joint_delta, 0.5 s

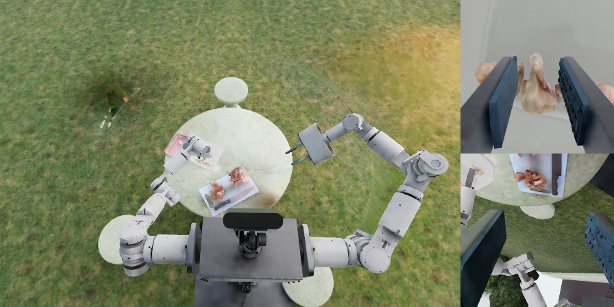R joints 23 59 -17 -73 -30 -72 -87, 435 -216 344, -13 68 -72, -88 -42 -24, 51. L joints -137 -93 136 -61 -25 86 -31, 597 258 45, 21 -4 -98, -17 -98 1, 27. Camera -121 42 1355, 50 3 -87, 2 -100 -2

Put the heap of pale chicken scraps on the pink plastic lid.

R500500500500500500500499 L502500499519497486510501
